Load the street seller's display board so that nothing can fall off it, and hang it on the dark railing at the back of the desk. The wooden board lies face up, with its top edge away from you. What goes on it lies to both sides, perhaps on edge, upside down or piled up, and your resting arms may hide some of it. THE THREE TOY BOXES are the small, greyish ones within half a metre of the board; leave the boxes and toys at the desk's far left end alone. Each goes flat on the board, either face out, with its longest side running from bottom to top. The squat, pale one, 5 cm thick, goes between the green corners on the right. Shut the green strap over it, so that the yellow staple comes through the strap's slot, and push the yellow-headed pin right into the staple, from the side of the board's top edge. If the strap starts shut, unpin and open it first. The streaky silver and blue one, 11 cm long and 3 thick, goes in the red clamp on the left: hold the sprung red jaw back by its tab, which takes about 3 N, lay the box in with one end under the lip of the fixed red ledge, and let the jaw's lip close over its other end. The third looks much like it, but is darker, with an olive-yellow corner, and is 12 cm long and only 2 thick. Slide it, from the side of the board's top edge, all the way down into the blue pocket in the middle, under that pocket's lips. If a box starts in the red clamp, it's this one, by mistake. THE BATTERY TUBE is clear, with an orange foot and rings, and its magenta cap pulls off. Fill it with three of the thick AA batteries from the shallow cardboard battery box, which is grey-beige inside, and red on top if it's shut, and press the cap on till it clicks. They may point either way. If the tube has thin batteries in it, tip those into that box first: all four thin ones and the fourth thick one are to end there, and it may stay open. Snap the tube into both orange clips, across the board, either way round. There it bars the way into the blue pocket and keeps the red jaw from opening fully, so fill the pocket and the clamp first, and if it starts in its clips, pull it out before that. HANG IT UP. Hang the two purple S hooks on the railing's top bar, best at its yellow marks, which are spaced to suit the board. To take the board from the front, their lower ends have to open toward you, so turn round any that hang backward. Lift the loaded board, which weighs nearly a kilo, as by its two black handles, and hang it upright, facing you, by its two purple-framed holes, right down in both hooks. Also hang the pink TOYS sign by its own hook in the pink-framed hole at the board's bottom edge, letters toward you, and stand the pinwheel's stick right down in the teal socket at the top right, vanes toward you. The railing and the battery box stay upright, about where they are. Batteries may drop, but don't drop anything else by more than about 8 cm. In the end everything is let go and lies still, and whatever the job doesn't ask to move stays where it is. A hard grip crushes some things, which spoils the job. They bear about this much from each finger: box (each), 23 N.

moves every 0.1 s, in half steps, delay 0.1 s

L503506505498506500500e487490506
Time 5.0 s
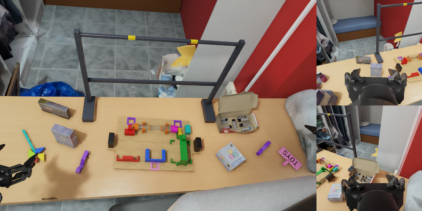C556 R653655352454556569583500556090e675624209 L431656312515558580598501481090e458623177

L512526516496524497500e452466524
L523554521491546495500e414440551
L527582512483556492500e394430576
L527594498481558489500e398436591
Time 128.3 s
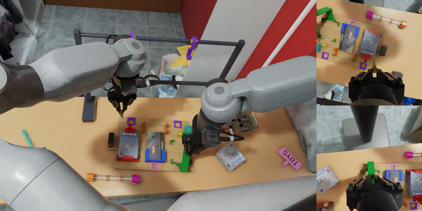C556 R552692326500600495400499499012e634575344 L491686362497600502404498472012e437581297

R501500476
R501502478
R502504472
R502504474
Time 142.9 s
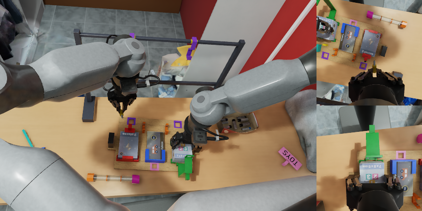C556 R552712340500600500400500499069e621575347 L491686362497600502404498472012e437581297

Re508506501
Re508506501
hold
hold
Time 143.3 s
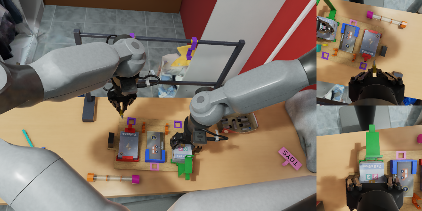C556 R552713340500600500400500499069e622576347 L491686362497600502404498472012e437581297

hold
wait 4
R500498500500500502514
R500498500500500502510
R500500498498500500507
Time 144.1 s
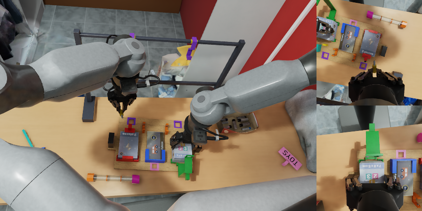C556 R552712341499600500400499499078e622576347 L491686362497600502404498472012e437581297

hold
hold
hold
R500488498
R500476498
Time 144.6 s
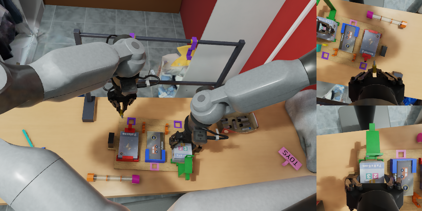C556 R552712340500600499400500499078e623576347 L491686362497600502404498472012e437581297

R499476504
R499476504
R500472502
R499476504
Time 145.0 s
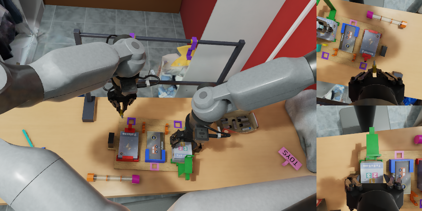C556 R552707340500600499400500499078e624573346 L491686362497600502404498472012e437581297

R499474504502500500460
R502472502502500500460
R499476504502500502465e517494494
R499488504500500500483e514502498
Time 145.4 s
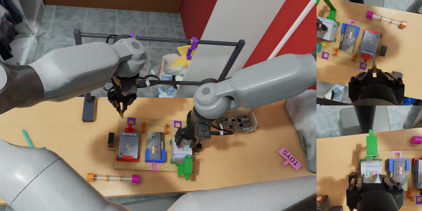C556 R552703340500600500400500499038e625571344 L491686362497600502404498472012e437581297

R500496502500500500493
hold
hold
hold
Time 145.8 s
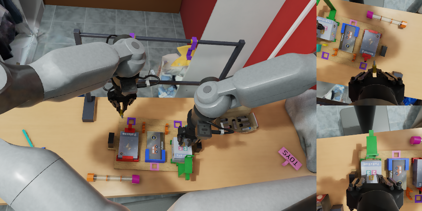C556 R552702341500600500400500499032e627571344 L491686362497600502404498472012e437581297

R473472480499504508500e507494495
R418410434495512522500e514478486
R391360396494514529500e519464478
R419378412499508524500e517468480
R467442459501502510500e510484489
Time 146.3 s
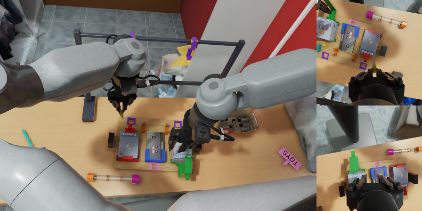C556 R537684326486599497401486508032e629568342 L491686362497600502404498472012e437581297

R493486491
hold
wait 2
R536526473497494490500e499514506
R602570419492484473500e495540522
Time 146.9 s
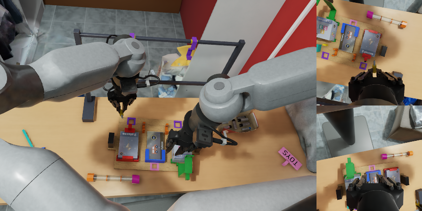C556 R537681322486599497401486507032e630568342 L491686362497600502404498472012e437581297

R619578398486480468500e494550525
R568542435490488482500e496530514
R515512482
hold
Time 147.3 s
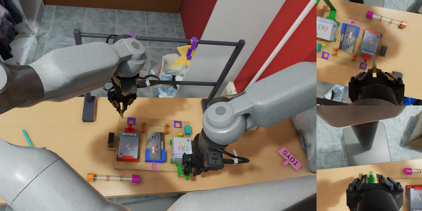C556 R552691309500600491400500499032e629573344 L491686362497600502404498472012e437581297

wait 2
R502508498
R502514498
R503514496
R502512498
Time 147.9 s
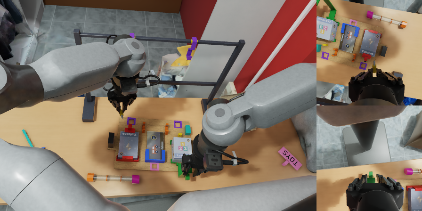C556 R552692309500600491400500499032e628574345 L491686362497600502404498472012e437581297

R502510498
R500510498
R500512498
R500512498
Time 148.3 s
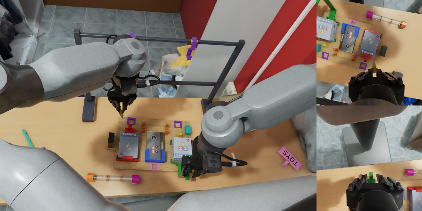C556 R552695309500600491400500499032e627575345 L491686362497600502404498472012e437581297

R502510500
R500506500
R500506500
R500508500
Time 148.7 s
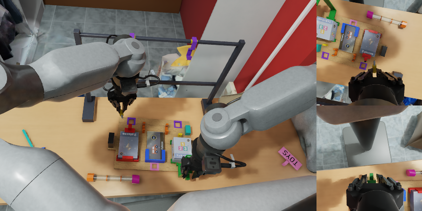C556 R552696309500600491400500499032e627576346 L491686362497600502404498472012e437581297

R500510500
R500512500
R500512500
R502508500
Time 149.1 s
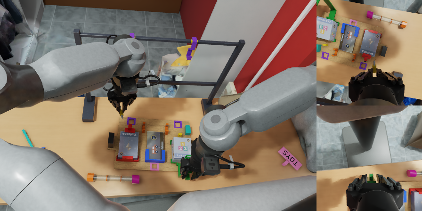C556 R552698308500600491400500499032e626577346 L491686362497600502404498472012e437581297

R500506500500500500494
R500506500500500500494
R500504500500500500488
R500502502500500500488
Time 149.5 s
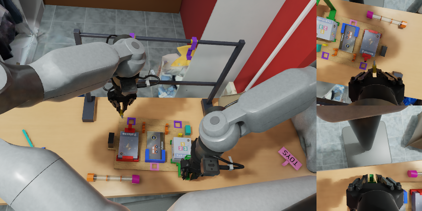C556 R552699308500600491400500499026e626577347 L491686362497600502404498472012e437581297

R500500502500500500488
R500500500500500500490
R500500500500500500492
R498500500500500500494
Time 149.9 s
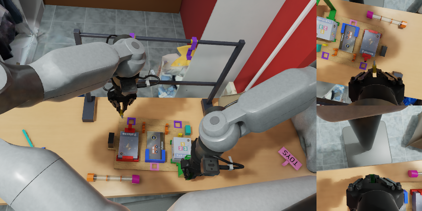C556 R552699308500600491400500499012e626577347 L491686362497600502404498472012e437581297

R498500500500500500495
R498500500500500500495
R498500500500500500504
hold
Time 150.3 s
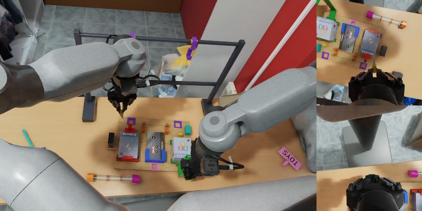C556 R552699308500600491400500499012e626577347 L491686362497600502404498472012e437581297

hold
hold
R499492510500500500507
R499484520
R499484520
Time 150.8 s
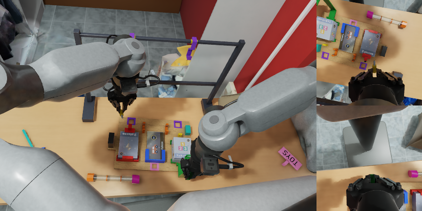C556 R552699309500600491400500498012e626577347 L491686362497600502404498472012e437581297

R499484522500502502500
R498482526
R499486524
R499488524
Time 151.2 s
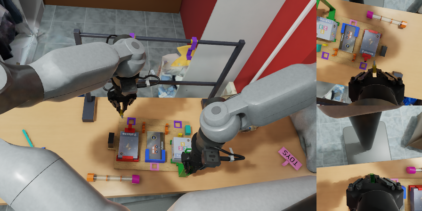C556 R552696313500599490400500498012e629576345 L491686362497600502404498472012e437581297

R498486528
R498486526
R498488528
R498488530500502500500
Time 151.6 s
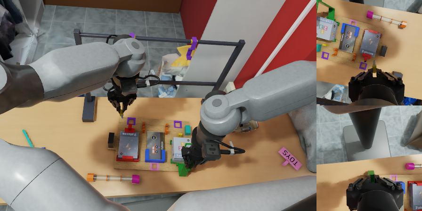C556 R552694317500599490400500498012e631575345 L491686362497600502404498472012e437581297

R498490526
R498492528
R498492530
R498492528
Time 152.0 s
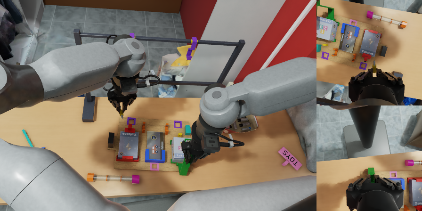C556 R552693321500599489400500499012e632574344 L491686362497600502404498472012e437581297

R498494530500500500500
R499494534
R498496528
R498498526
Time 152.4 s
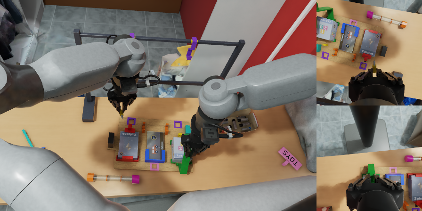C556 R552692326501599489400500498012e633575344 L491686362497600502404498472012e437581297

R500498530500502502500
R498498528
R498500526
R500502528
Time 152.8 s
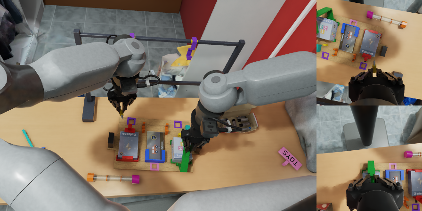C556 R552692330500599488400500499012e634575344 L491686362497600502404498472012e437581297

R498502526
R498504526
R500506528498500500500
R499504524
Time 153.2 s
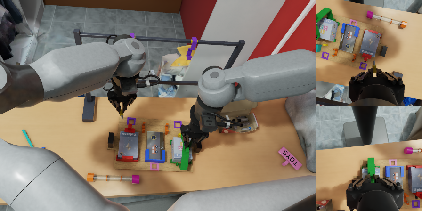C556 R552693335500599487400500498012e634576344 L491686362497600502404498472012e437581297

R499506524
R500510526
R499508522
R499510522
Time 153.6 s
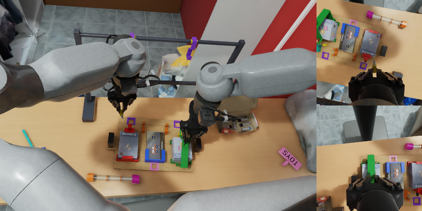C556 R552694339500599487400500499012e634577345 L491686362497600502404498472012e437581297

R499512524
R499510520
R499512518
R499516522
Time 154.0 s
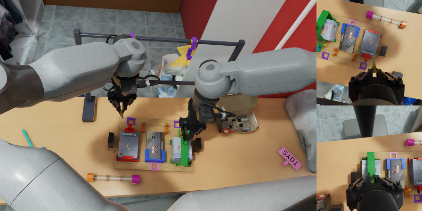C556 R552696343500599487400500499012e634579345 L491686362497600502404498472012e437581297

R499512518498500500500
R500512516
R499516518
R500512514
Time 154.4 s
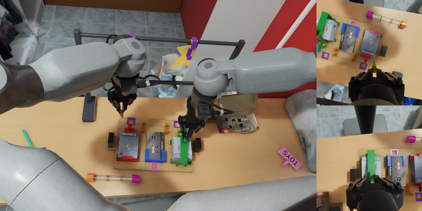C556 R552699346500599486400500499012e633581346 L491686362497600502404498472012e437581297

R499510510
R499512510
R500514512
R501512510
